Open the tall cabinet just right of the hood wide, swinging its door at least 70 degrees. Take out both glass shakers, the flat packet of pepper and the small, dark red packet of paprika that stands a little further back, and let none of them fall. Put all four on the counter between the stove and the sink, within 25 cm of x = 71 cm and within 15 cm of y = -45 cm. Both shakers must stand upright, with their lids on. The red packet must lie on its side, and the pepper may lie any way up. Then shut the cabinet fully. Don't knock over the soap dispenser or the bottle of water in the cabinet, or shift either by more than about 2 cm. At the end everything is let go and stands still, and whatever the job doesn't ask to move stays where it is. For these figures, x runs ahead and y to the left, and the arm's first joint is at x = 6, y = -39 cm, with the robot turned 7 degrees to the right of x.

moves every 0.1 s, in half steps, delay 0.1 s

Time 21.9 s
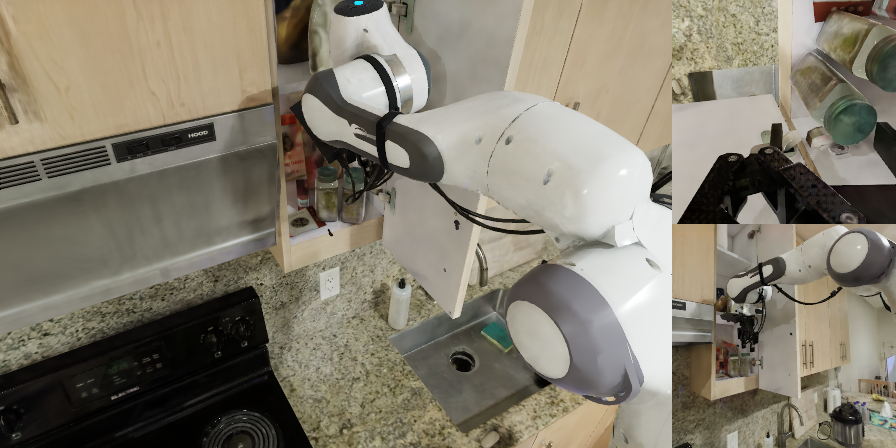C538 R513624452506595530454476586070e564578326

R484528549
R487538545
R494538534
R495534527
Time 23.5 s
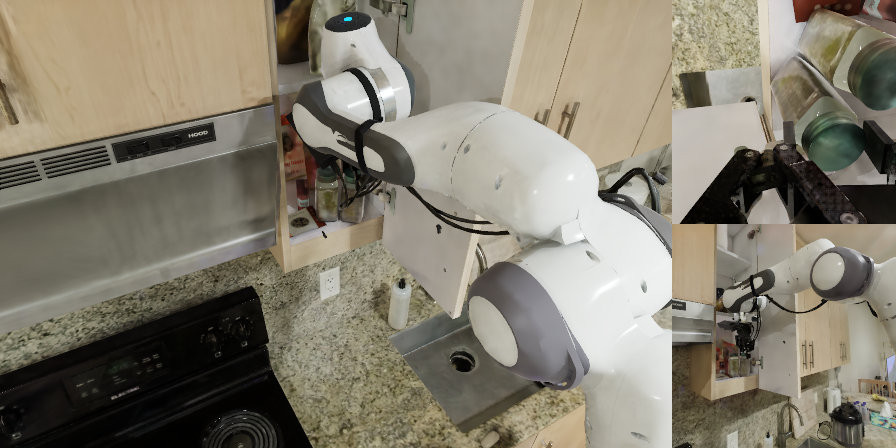C538 R511632459507595530454477586054e559582332

R504476494
R506468493
R506470493
R507474491
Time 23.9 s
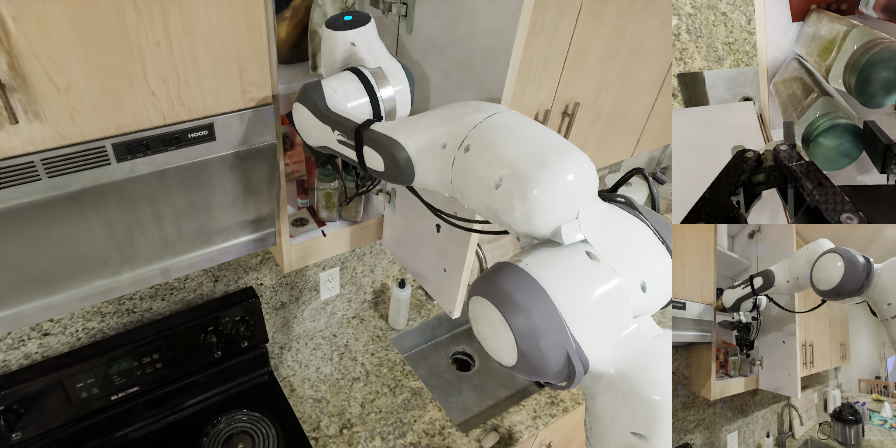C538 R511631460507595531454476585054e559582332

R508480488
R508484488
R508484488
R508484488
R508486488
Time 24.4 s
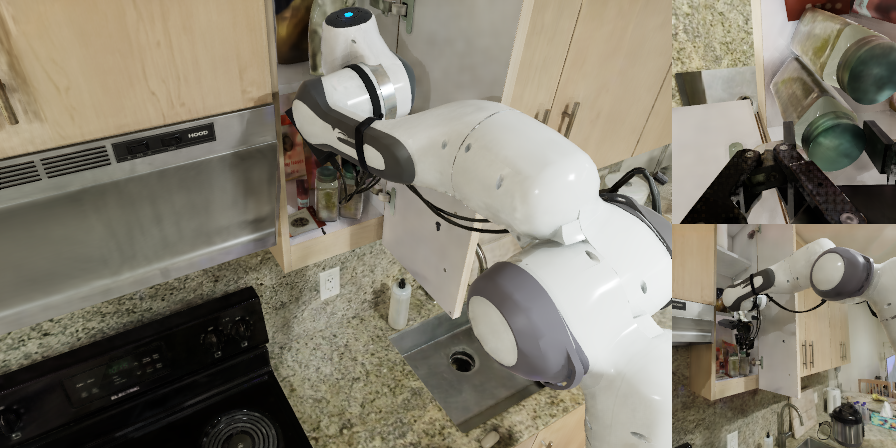C538 R511629460507595531454475585054e559582332

R508488488
R505492492
R504496494
hold
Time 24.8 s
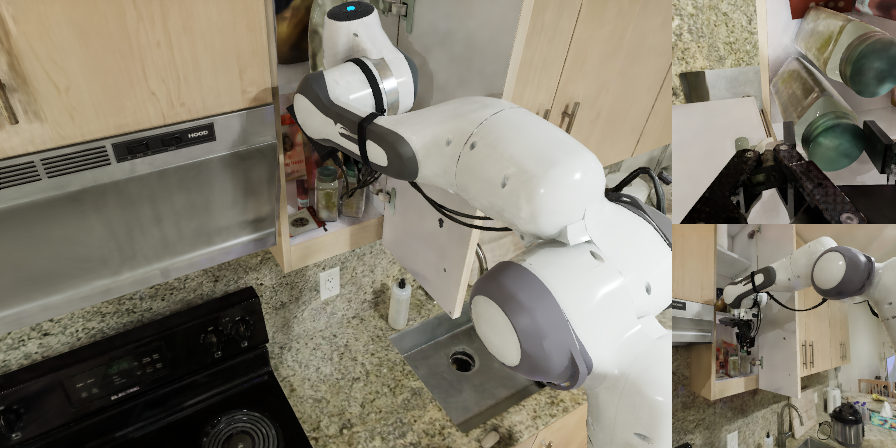C538 R512628459507595530454476586054e560581331

hold
R500504500
R500504500
R500504500
R500504500
R500504500
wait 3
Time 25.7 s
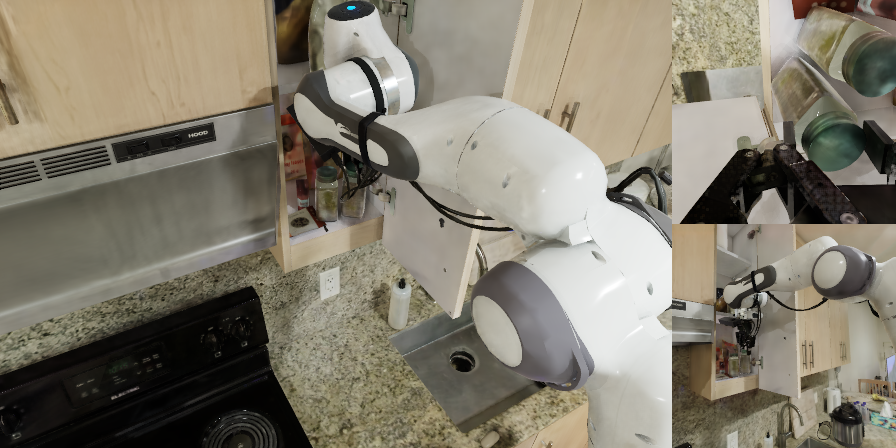C538 R512628458507595530454477586054e560581331

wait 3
R504494488
R509488473
R518482440
R526478409
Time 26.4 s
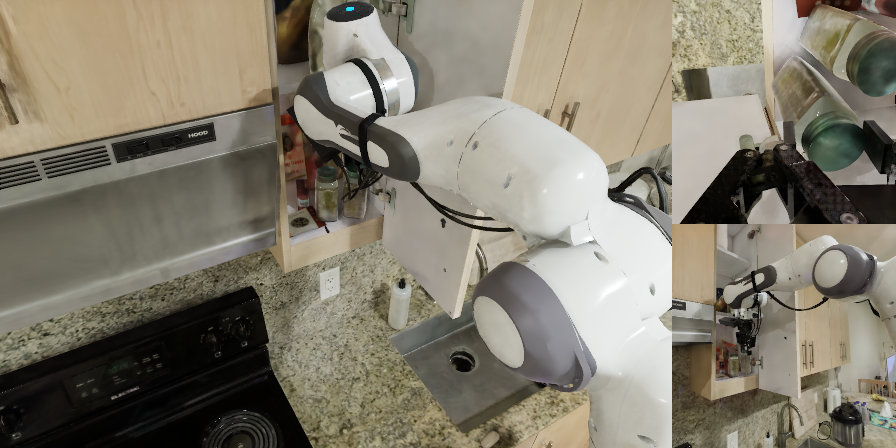C538 R512628457508595530453477585054e561580330

R527488388
R525504378
R516546387502502506490
R506586402503502508490
